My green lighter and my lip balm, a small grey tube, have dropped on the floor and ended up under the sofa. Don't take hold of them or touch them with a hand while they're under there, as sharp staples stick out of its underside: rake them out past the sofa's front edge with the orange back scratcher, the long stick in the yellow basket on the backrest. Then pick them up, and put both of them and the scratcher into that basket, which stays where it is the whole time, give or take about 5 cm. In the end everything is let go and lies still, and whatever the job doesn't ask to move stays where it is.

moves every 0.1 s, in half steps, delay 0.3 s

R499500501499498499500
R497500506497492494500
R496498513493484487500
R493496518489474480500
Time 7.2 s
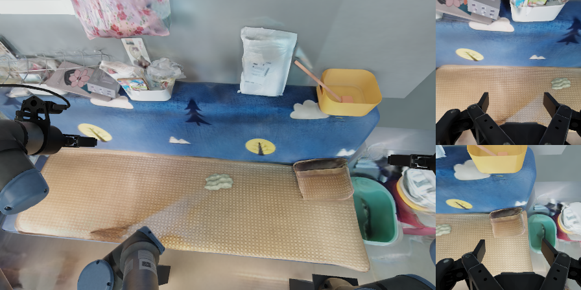C560 R620641315504588546599502489088 L388641336503588547600501492087

R488494525484464474500
R485494531479456470500
R482492536475450466500
R478492538472444463500
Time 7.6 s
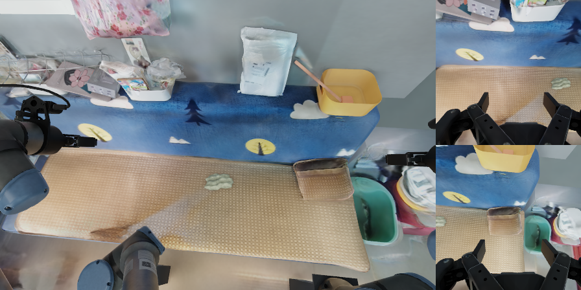C560 R619641317506590543600492501088 L388641336503588547600501492087

R474490542470438460500
R472490543468434458500
R468488547467432460500
R465488547464430460500
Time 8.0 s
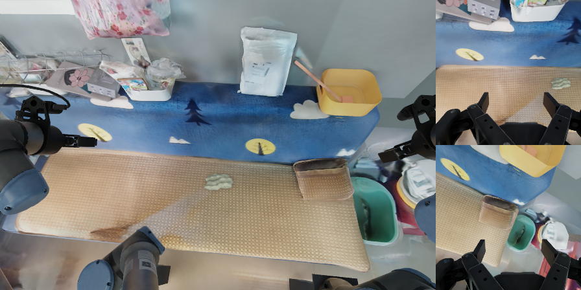C560 R616640323515594531590474535088 L388641336503588547600501492087

R461486546463428461500
R458486546461428462500
R457488544461432465500
R457490544462436467500
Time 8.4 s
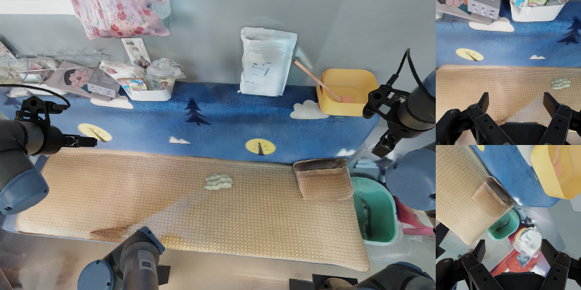C560 R610638331528594520557467575088 L388641336503588547600501492087

R458490540465440470500
R460490536468446472500
R464492532472454477500
R470494526476464481500
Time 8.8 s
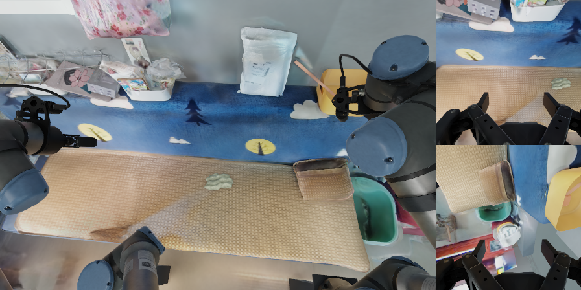C560 R603636339542590512513480597088 L388641336503588547600501492087

R477494519482474487500
R486496511489484491500
R493498504494492497500
hold
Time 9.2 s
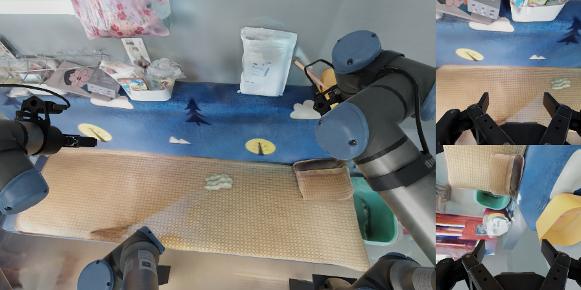C560 R597634345551585510484497599088 L388641336503588547600501492087

hold
hold
hold
R499500504499498499500
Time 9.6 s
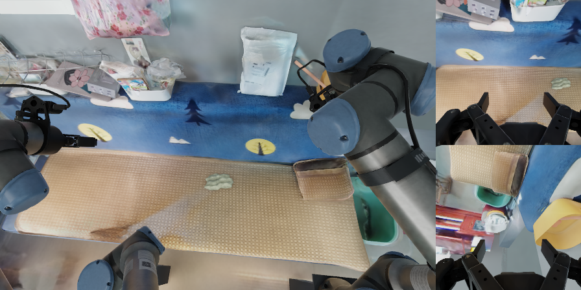C560 R595634346553584510479502598088 L388641336503588547600501492087

R494496514496492496500
R487492527493482493500
R478486541489470488500
R471484553486462486500
R465482564482454481500
R458482571479450478500
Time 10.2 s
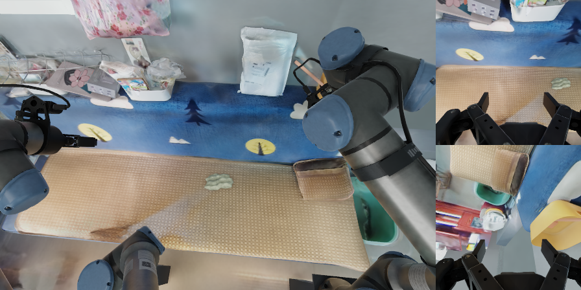C560 R594633349555583511472505596088 L388641336503588547600501492087

R452480577475446474500
R446480580474444473500
R442482581472442471500
R440484579472444468500
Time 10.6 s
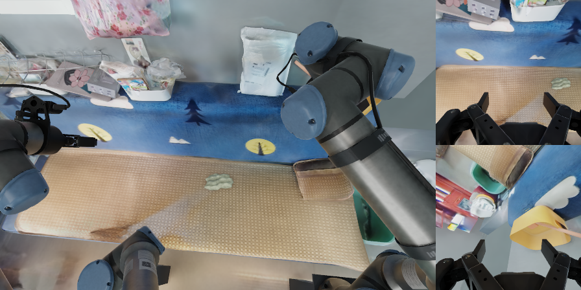C560 R586629362561577519445524580088 L388641336503588547600501492087

R436486578471446467500
R436486572471450467500
R439488567472452468500
R444490560475458471500
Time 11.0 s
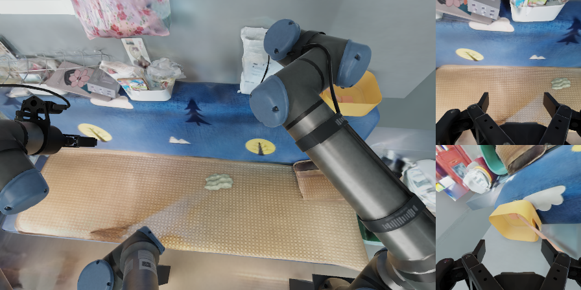C560 R577626375566570528429545554088 L388641336503588547600501492087

R448494550478464474500
R454496542482472478500
R467498529486478483500
R480498519492486489500
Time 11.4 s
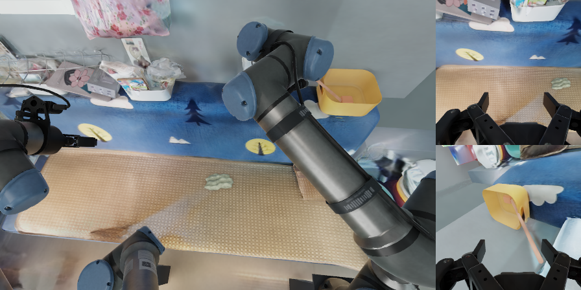C560 R565624388570561537429568520088 L388641336503588547600501492087

R490500507497494494500
R494500503
hold
hold
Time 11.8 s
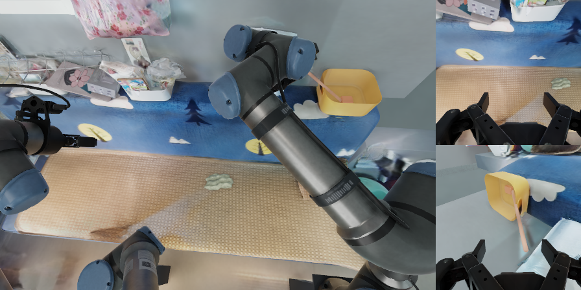C560 R561624392571558540434574509088 L388641336503588547600501492087

hold
R503508509
R516524529499496501500
R533546552499494501500
R548558565499494501500
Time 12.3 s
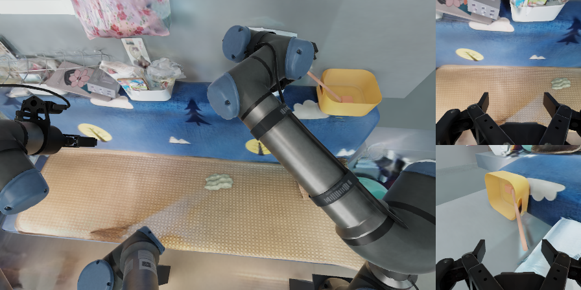C560 R561624392571558541434574509088 L388641336503588547600501492087

R550552558501494501500
R539536540
R519518517
R507500504
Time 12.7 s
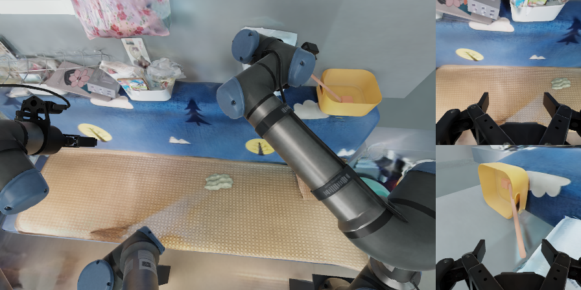C560 R566632401569559543433574507088 L388641336503588547600501492087

hold
hold
hold
R503500500500500500460
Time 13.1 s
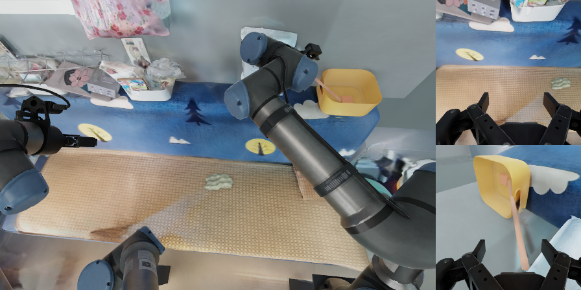C560 R570635405568559544433574506088 L388641336503588547600501492087

R501498499500500500460
R501498499500500500460
R500498500500500500460
R500498500500500500460
R500498500500500500460
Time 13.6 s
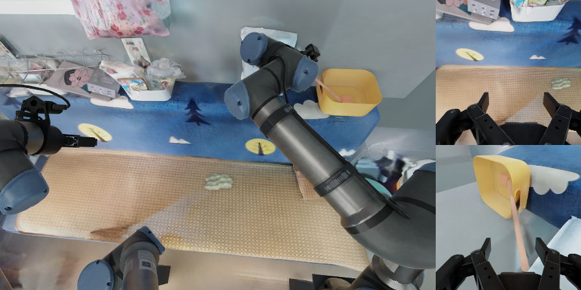C560 R570636405568559544433574506065 L388641336503588547600501492087

R500500500500500500462
R500500500500500500477
R500500500500500500491
hold
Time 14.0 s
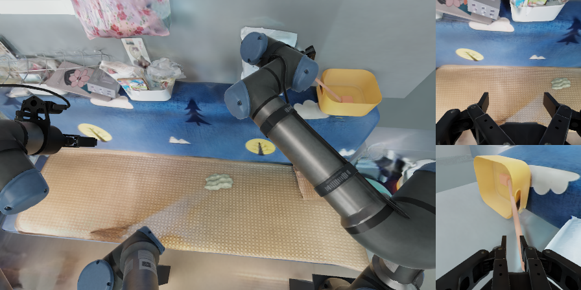C560 R570635405568559544433574506016 L388641336503588547600501492087

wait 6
R499490496
R497480491
R495454483
R491436476
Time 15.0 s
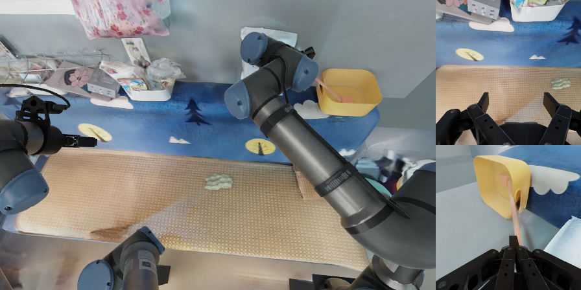C560 R570635405568559544433574506000 L388641336503588547600501492087

R488410467
R487400460
R487404463
R488418467
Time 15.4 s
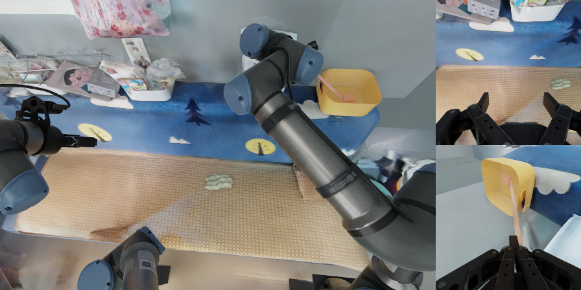C560 R569624401568559544433574506000 L388641336503588547600501492087

R491448479
R492466486
R494490494
R496496499
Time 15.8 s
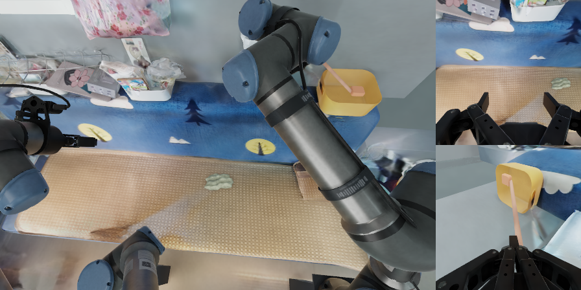C560 R567609395568559544433574506000 L388641336503588547600501492087

R499504501
R499504501
R499504501
R499504501
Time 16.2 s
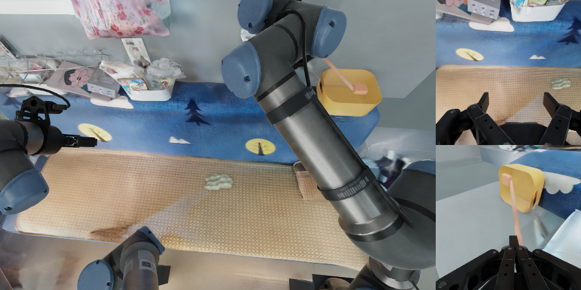C560 R567606394568559544433574506000 L388641336503588547600501492087

R499504501
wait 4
R492500497
R472496485504496501500
R443488466507494504500
R416480445511490506500
R393472423511486509500
R375470401514482512500
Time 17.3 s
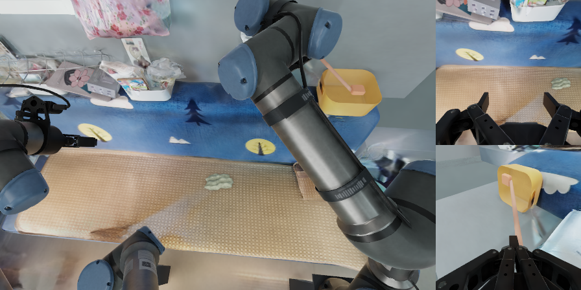C560 R563607392567559545432573506000 L388641336503588547600501492087

R361466381517480514500
R357466360518478519500
R356468339517476520500
R364470320517472523500
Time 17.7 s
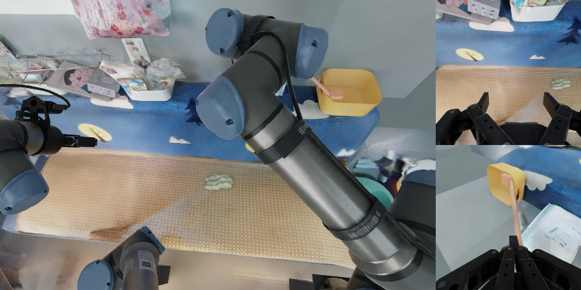C560 R543602378559558555428569505000 L388641336503588547600501492087

R374474308516472526500
R391476297516470529500
R409482293514468531500
R428488289511466534500
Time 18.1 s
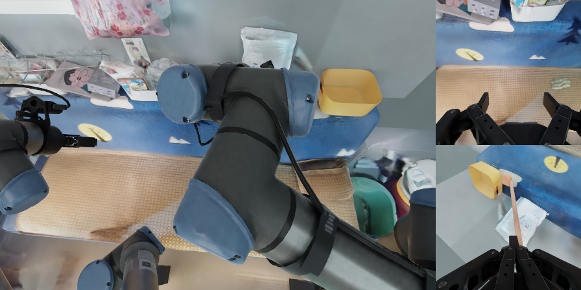C560 R517597348542558570419559499000 L388641336503588547600501492087

R449494294506466535500
R466502300504468535500
R484510310501468535500
R497516323498466535500
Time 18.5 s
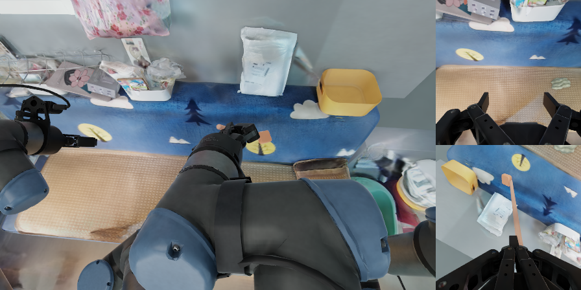C560 R500595310514558580410542486000 L388641336503588547600501492087

R509522339495466535500
R516528355491468534500
R521532369489470532500
R524536383487470529500
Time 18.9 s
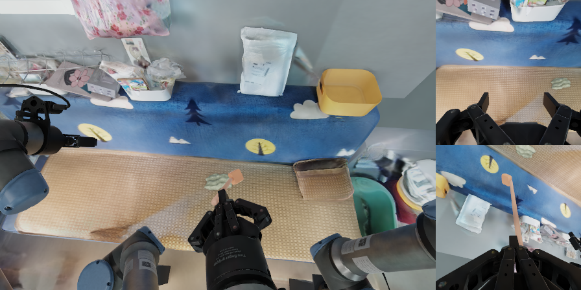C560 R497598272480557579409519464000 L388641336503588547600501492087

R525540399485470528500
R522542413484472524500
R520542423484476521500
R517538434484478518500
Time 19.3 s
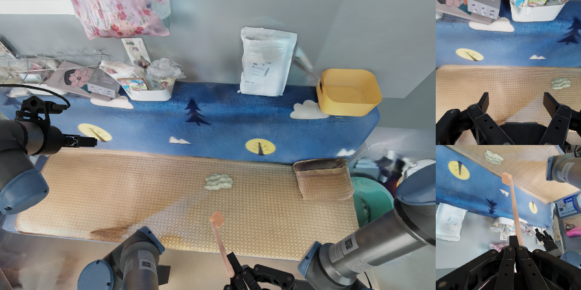C560 R500603252458557570415501448000 L388641336503588547600501492087

R515536444486480517500
R512532455487484512500
R508526465490488510500
R508520476491490505500
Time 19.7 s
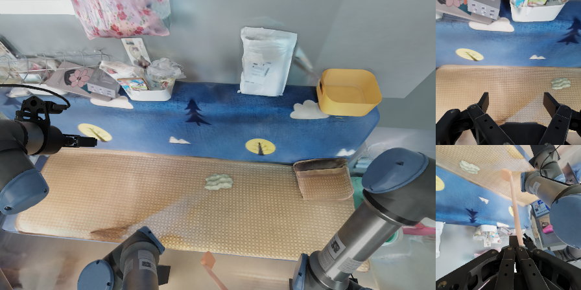C560 R503611238440557557425485436000 L388641336503588547600501492087

R504512487496494504500
R503504494
hold
hold
